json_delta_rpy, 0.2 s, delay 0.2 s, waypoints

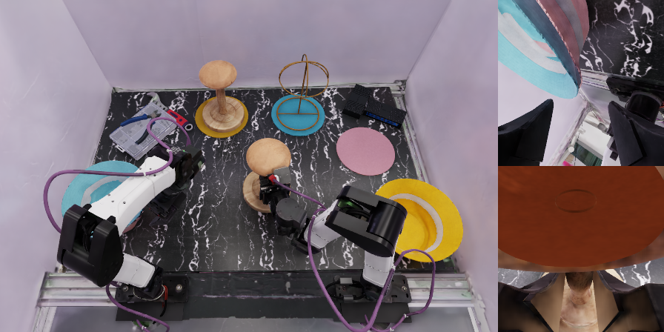R 306 -22 105, 97 25 -2, 25 -97 -1, 31. L 172 317 147, 4 57 -82, -43 -73 -53, 64. Camera -156 16 958, 50 2 -86, 0 -100 -2

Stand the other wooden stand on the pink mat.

{"right": {"position": {"x": -1.3, "y": -2.0, "z": 47.1}, "rotation": {"roll": -0.4, "pitch": 0.7, "yaw": 0.3}, "grip": 0.00}, "left": {"position": {"x": 0.0, "y": 0.6, "z": 0.6}, "rotation": {"roll": -0.3, "pitch": -0.5, "yaw": 0.0}}}
